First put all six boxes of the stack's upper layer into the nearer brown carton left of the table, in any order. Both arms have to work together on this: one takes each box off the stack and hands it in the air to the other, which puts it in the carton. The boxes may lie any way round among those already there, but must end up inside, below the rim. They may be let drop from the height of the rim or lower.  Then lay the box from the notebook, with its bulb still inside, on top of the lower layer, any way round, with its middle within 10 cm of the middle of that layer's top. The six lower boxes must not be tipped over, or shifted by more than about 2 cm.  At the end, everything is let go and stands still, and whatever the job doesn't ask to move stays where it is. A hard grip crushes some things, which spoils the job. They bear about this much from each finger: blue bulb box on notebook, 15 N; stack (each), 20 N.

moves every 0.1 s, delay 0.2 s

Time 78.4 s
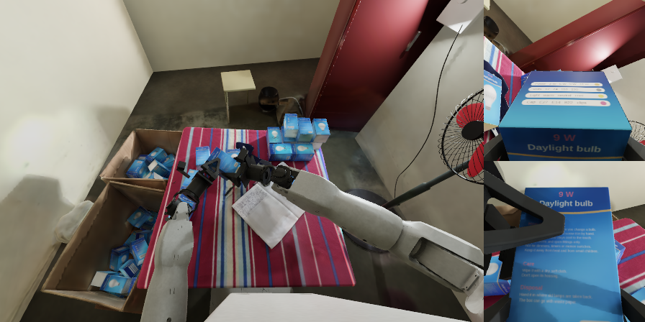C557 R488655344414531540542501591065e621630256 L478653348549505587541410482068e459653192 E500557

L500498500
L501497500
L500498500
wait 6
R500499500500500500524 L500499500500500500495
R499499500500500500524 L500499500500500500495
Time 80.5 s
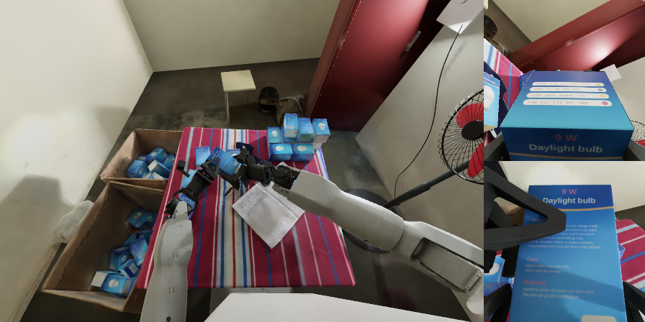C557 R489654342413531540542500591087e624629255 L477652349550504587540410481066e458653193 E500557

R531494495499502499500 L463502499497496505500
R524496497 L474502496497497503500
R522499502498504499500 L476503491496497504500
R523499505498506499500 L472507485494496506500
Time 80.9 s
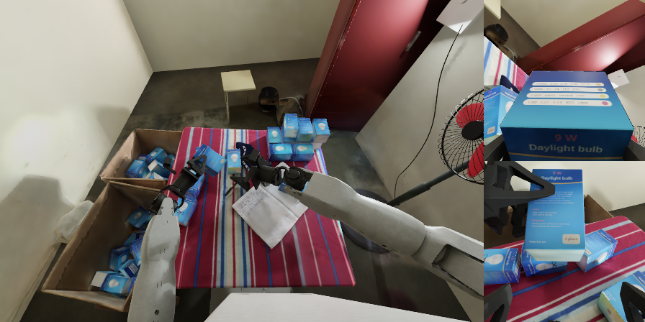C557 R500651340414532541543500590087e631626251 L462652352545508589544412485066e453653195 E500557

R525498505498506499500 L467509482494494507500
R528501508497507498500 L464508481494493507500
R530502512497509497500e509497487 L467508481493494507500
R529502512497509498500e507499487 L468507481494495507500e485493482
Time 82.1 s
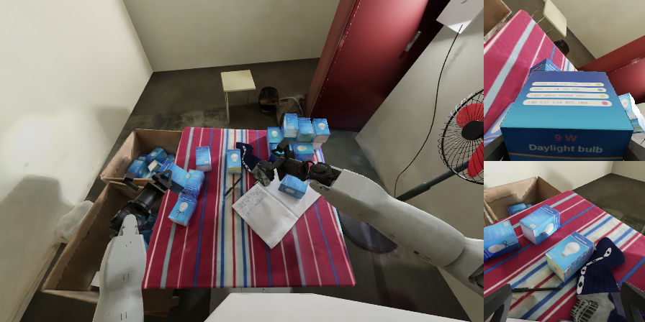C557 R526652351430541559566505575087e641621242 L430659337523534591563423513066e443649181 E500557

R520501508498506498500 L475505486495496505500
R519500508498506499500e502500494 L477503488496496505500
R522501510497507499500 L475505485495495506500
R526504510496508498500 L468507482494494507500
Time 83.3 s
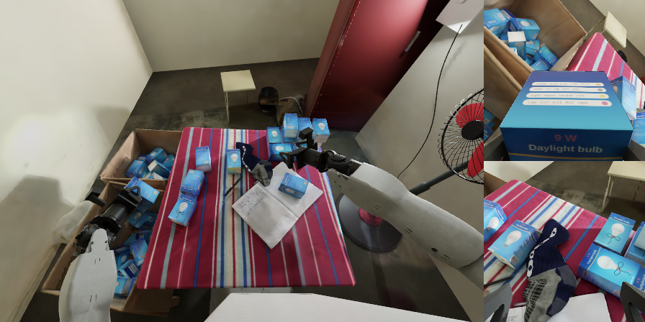C557 R550652362450551570584508554087e645619239 L399666322495553584573444540066e433643172 E500557

R520501509498506499500e498502496 L476504488496496505500e487492493
R517502507498505499500 L477505487495497505500
R519505507497506499500 L471505484494495506500
R525503511496508498500 L465506482494494507500
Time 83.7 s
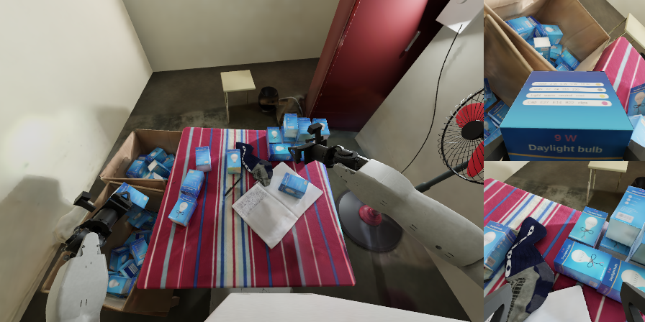C557 R560653367459554573589507545087e645619238 L389668317485559580574453548066e430641170 E500557

R519500509498506499500 L476504487496496505500
R518500509498506499500 L477507487495496505500
R523500511497508499500 L472509485494495506500
R526501513497508498500 L468509484493494507500
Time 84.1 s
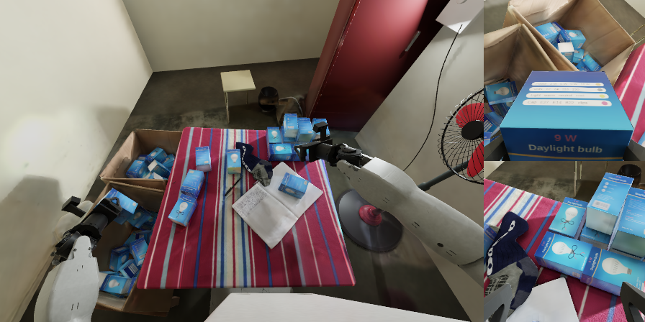C557 R568654370467558574593507536087e645619238 L379671312476562575573461556066e428640169 E500557

R530500515497509498500 L471519485493494505500
R532501516496510498500e494503503 L479528489493496502500
R526500514497509499500e495503503 L484525491494497501500
R521500512498508499500 L492527495495498499500
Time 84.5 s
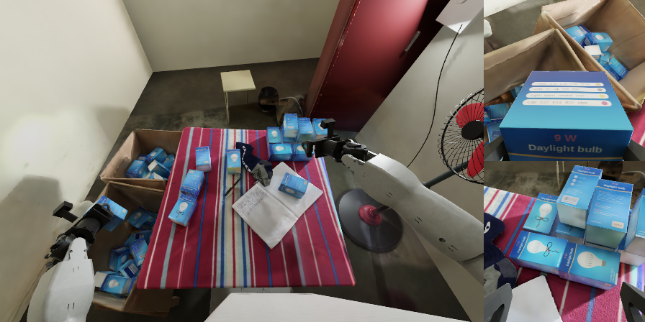C557 R581655375479563575597505523087e644619239 L367678306467567566571471564066e426639170 E500557

R521503510497507499500 L496531499495498498500
R524501513497508499500 L497535501495498498500
R517500509498505499500 L497522500497498499500
R516497510499505499500 L495521500497498499500
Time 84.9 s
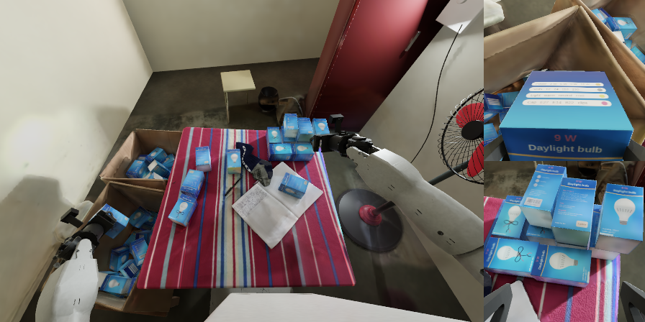C557 R590657379488567574599504512087e643620241 L366692305467573560568475568066e426640172 E500557

R520499511498507499500 L496528500496498498500
R525501513497509499500e500494511 L495536499495498498500
R516500509498505500500e503491509 L498523499496499499500
R513500511499504499500 L496521499496499499500
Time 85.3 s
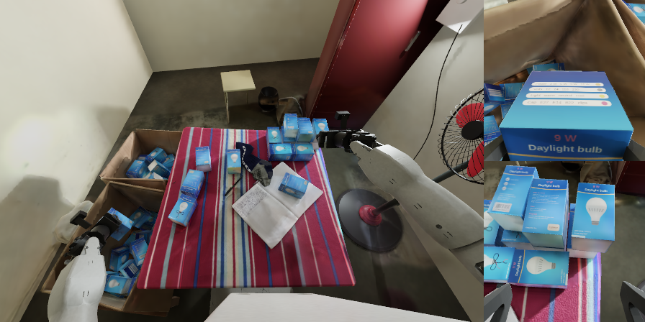C557 R598657383496569572600503503087e642620243 L365703304468577555566476571066e426642176 E500557

R517504513499505499500 L496526501496499498500
R518510514498506499500 L494534500495498497500
R509506509499503500500 L498523500497499498500
R503505508e501494508 L498518501497499499500
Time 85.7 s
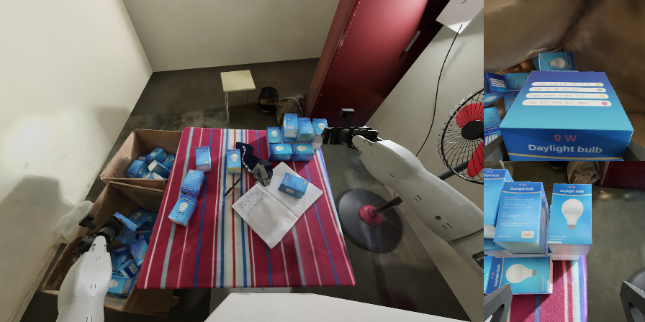C557 R605659387502571571600501496088e642619246 L364714304469581550564479574066e426643181 E500557

R502507507500501500500e501494507 L498518501497499499500
R505506508 L496518501
R507502508 L497515500498499500500
R503503506 L497512499498499500500
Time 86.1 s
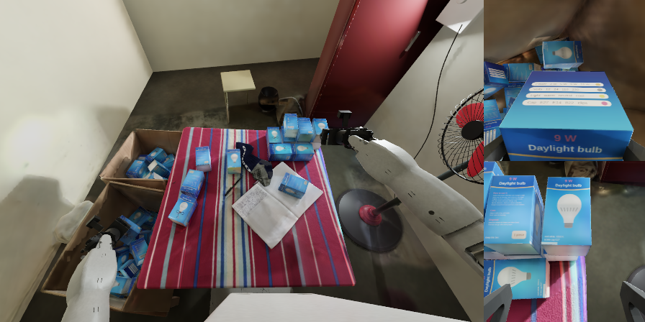C557 R605664389503572570600501495088e641618249 L364722304471584546562480576066e426645185 E500557

R500502505 L497508500
R499503504 L497506501499500500500
R498503503 L498506500
R499502503e501495505 L498506501499500500500
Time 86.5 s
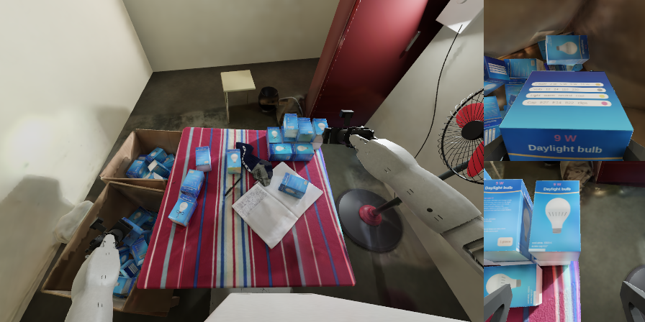C557 R607665391503571570600501495088e640618250 L363727303471585544561481577066e426645187 E500557

R499502503e501495505 L498506500498500500500
R501500504 L498506500
R504498504 L498502501
R502498503 L498500500
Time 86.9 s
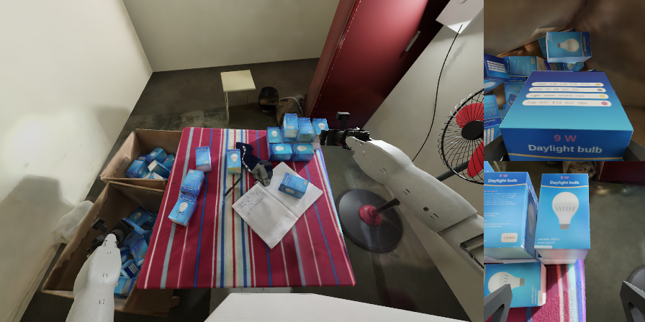C557 R606667391503572570600501495088e640618251 L363730303472586543561481577066e425646189 E500557

R500498502
R500498501 L498498500
R500497501
R500497501
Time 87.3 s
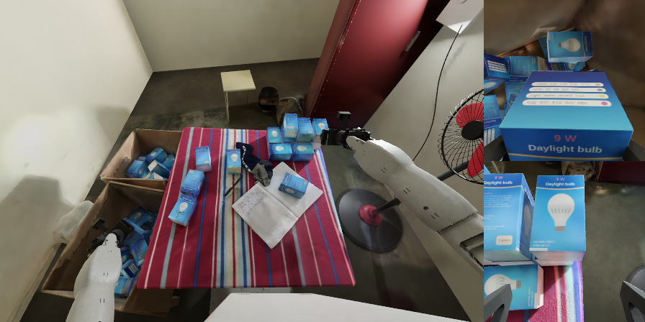C557 R607667391503571570600501495088e640618251 L363730303471586543561482577066e425646189 E500557

hold
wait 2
R500500505500501500500 L500499500500499499525
R500501509500502500500 L500499500500499499525
R499505513 L501500500500500500515
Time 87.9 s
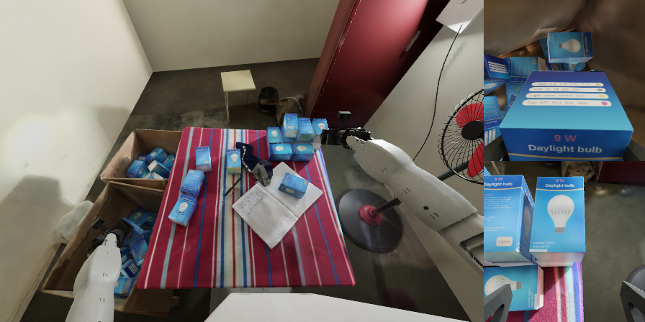C557 R607667392503571570600501494088e639618252 L363730303471586543561482577075e425646189 E500557

R497507513500501500500
R498507511
R497506508
R498504507
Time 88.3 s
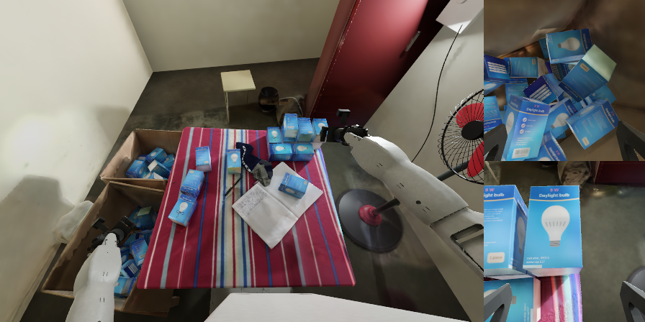C557 R608669397505571570600501492088e636619255 L363730304471586543561482577089e425646190 E500557

R500504506
R500504506
R499505505
R498505504
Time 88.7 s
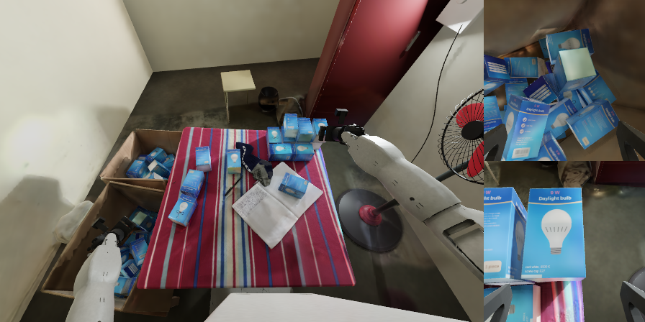C557 R608671400505571570600501492088e634619257 L363730304471586543561482577089e425646190 E500557

R498503502
hold
hold
hold
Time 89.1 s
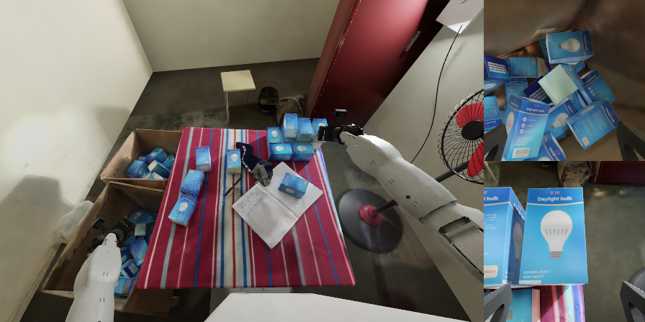C557 R607672401505571570600501492088e633619258 L363730304471586543561482577089e425646190 E500557

R499501501
R498501501500501500500
R497503503
R496504504
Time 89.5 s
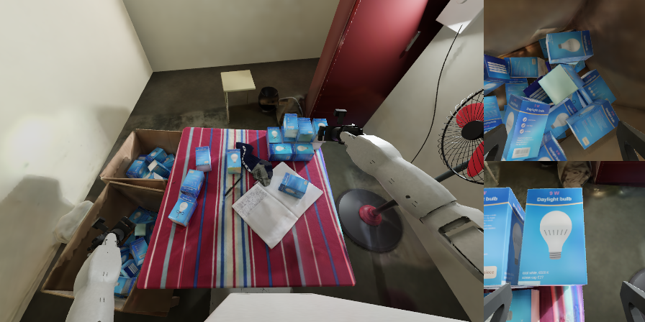C557 R608672401505571570600501492088e633619259 L363730304471586543561482577089e425646190 E500557

R499505505
R499505505
R499505506
R498504505
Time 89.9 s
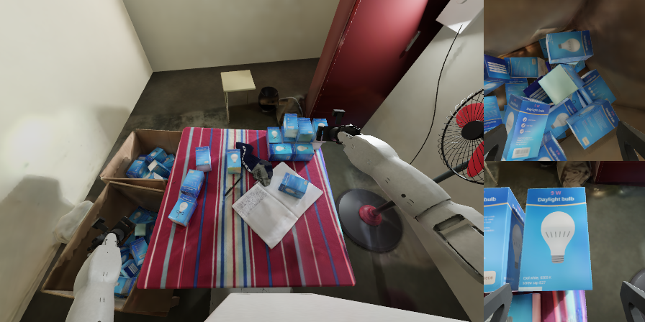C557 R607674403506571570600501491088e631620260 L363730304471586543561482577089e425646190 E500557

R498504505
R499504505
R500505506
R500505506
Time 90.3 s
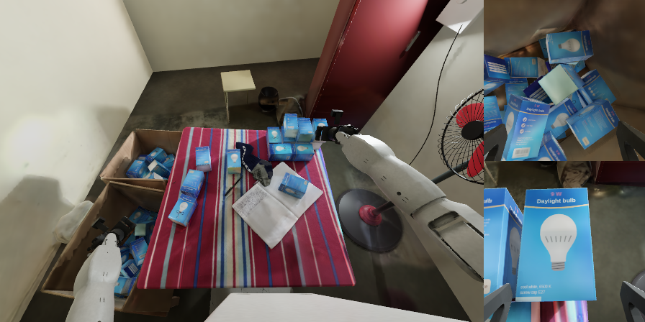C557 R607676405506571570600501491088e629620262 L363730304471586543561482577089e425646190 E500557

R499504506
R499504506
R499504505
R499505505
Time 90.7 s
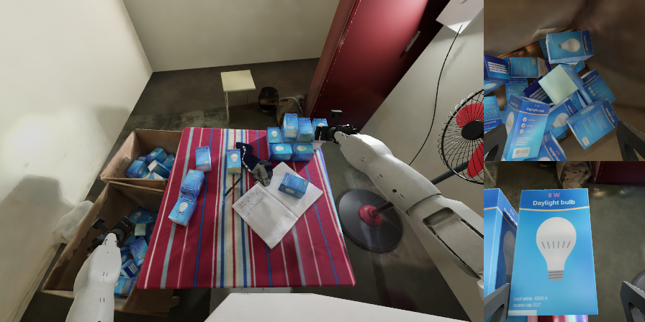C557 R607678407506571570600501491088e628620264 L363730304471586543561482577089e425646190 E500557

R499505505
R499504505
R499503505
R499503505
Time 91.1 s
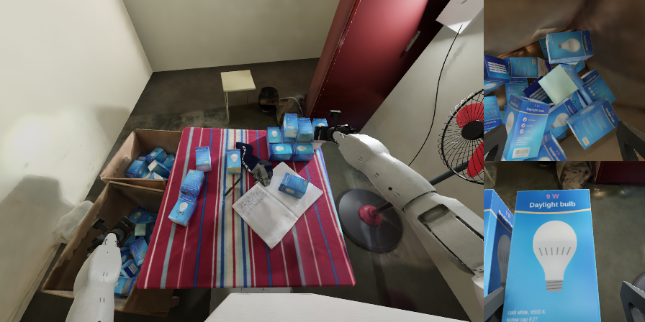C557 R608681409506571570600501491088e626620266 L363730304471586543561482577089e425646190 E500557

R499504505
R499505506
R499503504
R498500502499500500495
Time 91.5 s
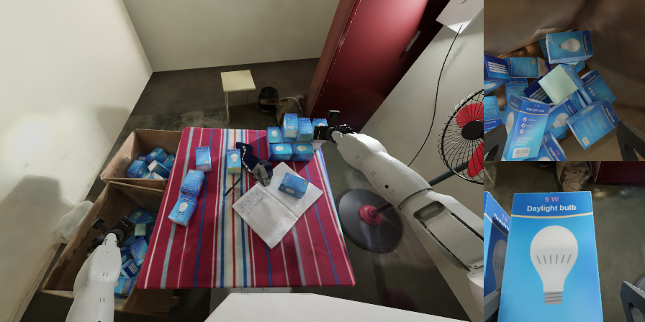C557 R608682411506571570600501491088e624620268 L363730304471586543561482577089e425646190 E500557

R499500500500500499495
R498499500500500500495
R498500499500499500495
R499500499499500500495
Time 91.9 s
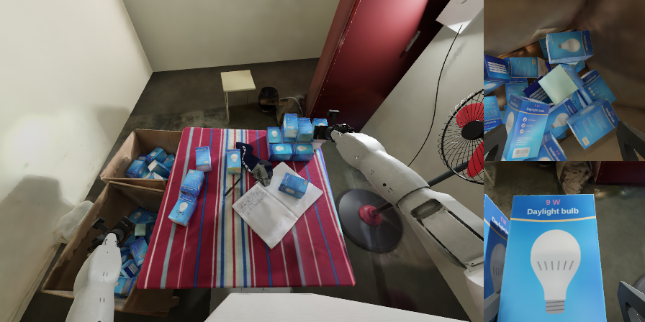C557 R608682411506571570600500491083e623620269 L363730304471586543561482577089e425646190 E500557

R500500499499500500495
R500500499500500500495
R500500500500500500495
R500499500500500500495
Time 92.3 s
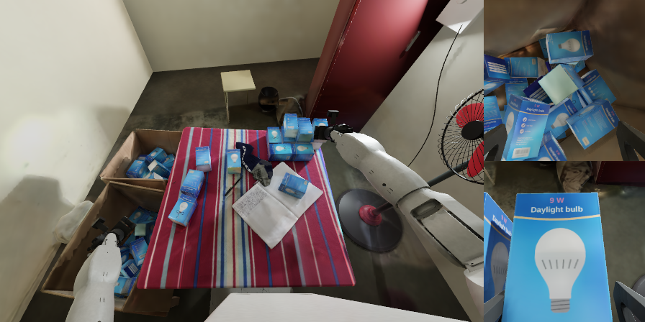C557 R608683411506571570600500491074e623620269 L363730304471586543561482577089e425646190 E500557

R500498500500500500495
R500499500500500500495
R500499500500500500495
hold
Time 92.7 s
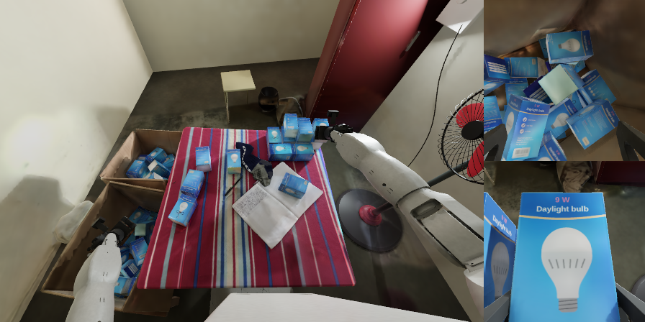C557 R608683411506571570600500491067e623620269 L363730304471586543561482577089e425646190 E500557

hold
hold
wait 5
R500495500500500500495 L500493501501500501500
R500492500500500500508 L501486501502501501500
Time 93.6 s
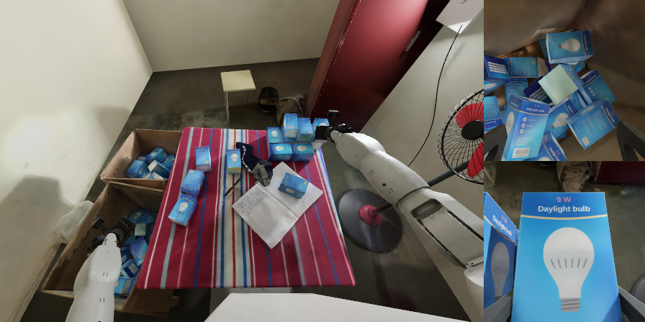C557 R608683411506571570600500491066e623620269 L363730304471586543561482577089e425646189 E500557

R499479500 L503471502505502503500
R501468500 L502460501507502505500
R502453502501498500500 L503454497509502506500
R503445502501497500500 L505450498509503506500
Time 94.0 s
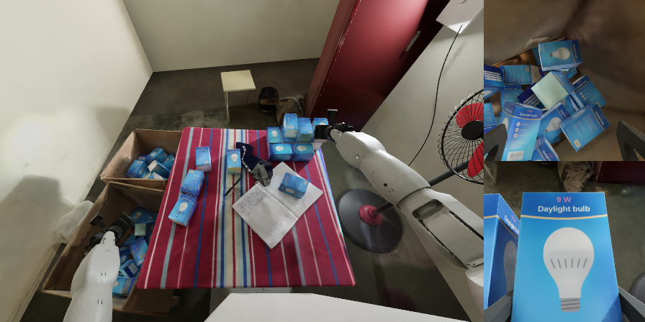C557 R606678410505572569600500492066e625619268 L363719307469581550564479574089e425645185 E500557

R493450497502495500500 L507449499509504506500
R484458492504493501500 L507449500510504506500
R473478485504492502500 L509458500509503504500e509495481
R469495479502491502500 L513468500507503501500e511497486
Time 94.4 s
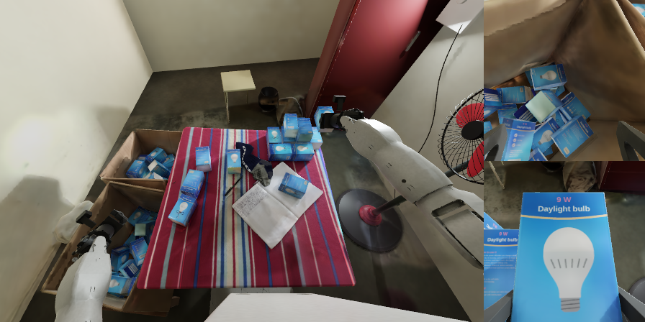C557 R604657410501569572600501498066e631616266 L365699307465571562569475568089e426642176 E500557

R466504478502491502500 L517476501506503499500
R467503479503491502500 L522480503506504498500
R468498481504491502500 L527483505506505496500
R470498481503491502500 L529485506506506494500
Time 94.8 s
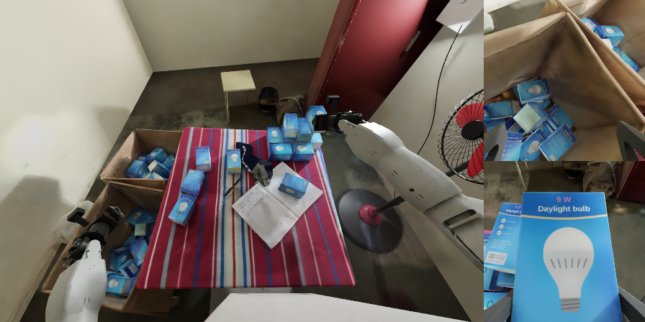C557 R589657402489567573599504511066e635616261 L370687309468564570572469562089e428641171 E500557

R483498488502495501500 L519491503503504496500
R481498489503495501500 L520493503503503496500
R475497486504493501500 L528490505505504495500
R468497481504491502500 L535489506506506493500
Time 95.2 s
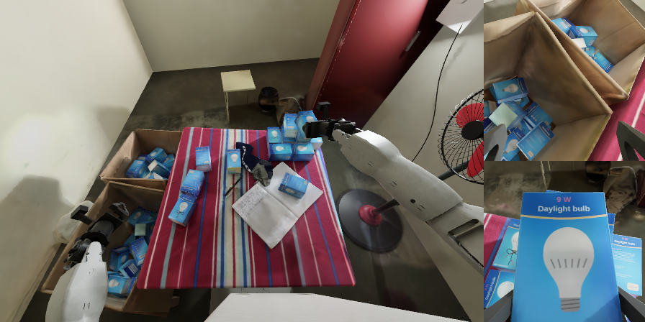C557 R580657397481564575598505520066e636617258 L378682311475561575573461556089e430640168 E500557

R478501486502494502500 L524493504504504495500
R479502487502494501500 L520493503503504496500e510501498
R475500485503492501500 L527490506505505495500
R468496482503491502500 L533487507506506493500
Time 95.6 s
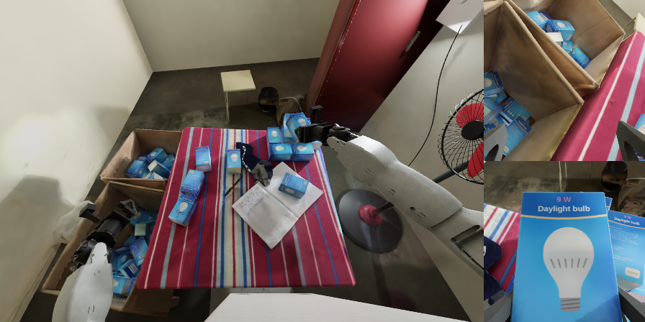C557 R569657391473561574595506530066e637618256 L389679313485558580574452548089e433640166 E500557

R478496488502494502500 L521491505504503496500
R478498488503494502500 L521491504504504496500
R474499485503493502500 L527490505505505495500
R468498481503491502500 L533489506505506493500
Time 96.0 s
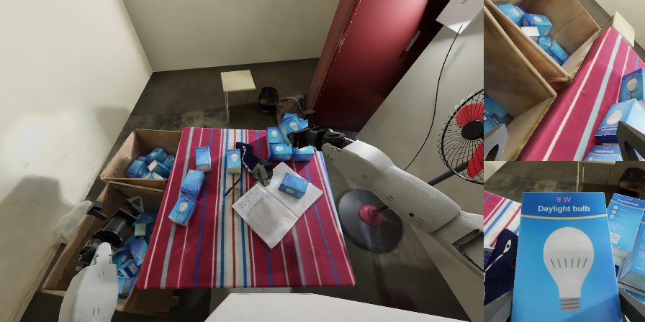C557 R559656386464557574592507540066e637619254 L398675315494553585573445540089e436641166 E500557

R477499486502494502500e496506495 L523492504503504495500
R478498488503494502500e495507494 L521491505504503496500
R472499485503493502500 L527489506505505495500
R465500480503491502500 L533487507506506493500
